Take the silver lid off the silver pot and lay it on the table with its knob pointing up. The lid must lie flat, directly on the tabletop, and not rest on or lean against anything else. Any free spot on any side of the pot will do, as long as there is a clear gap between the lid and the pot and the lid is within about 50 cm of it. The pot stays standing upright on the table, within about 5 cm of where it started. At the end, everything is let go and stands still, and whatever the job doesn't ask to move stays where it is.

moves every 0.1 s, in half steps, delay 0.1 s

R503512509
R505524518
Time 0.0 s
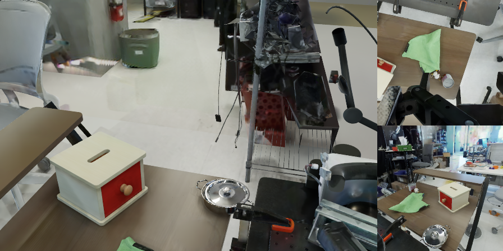C530 R506522353492598484497484401088e626455329

R511558545503500499494
R516586570504500499494
R524614593507498498491
R528630605509498497500
R531638610509498497492
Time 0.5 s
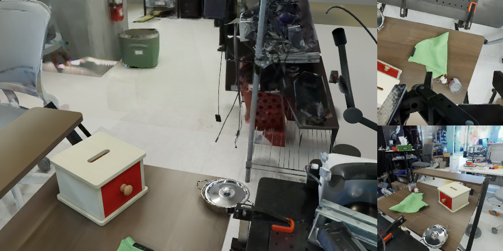C530 R508533362494599485495485401078e624454330

R531638610509496497495
R530638608509496499492
R530638608509496499495
R530638608511496497492
R530638608511496497495
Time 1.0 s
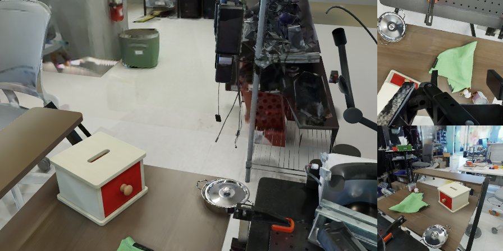C530 R513559381495599489495489401066e615452334

R528640605510496495492
R526642604510496495495
R527646603510496495492
R525648602510496495495
R522652597508496496492
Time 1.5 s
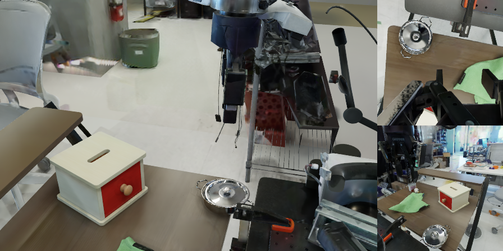C530 R518584399497600495495495400054e597452342

R521654594508498496495
R517652589508498496493
R511650585508498496500
R504634568505496497500
R498618554
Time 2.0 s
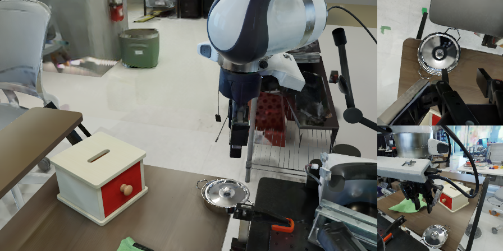C530 R524611413499600499494499400043e573459353

R493588537
R490562526
R488534519
R487514515
R488502511
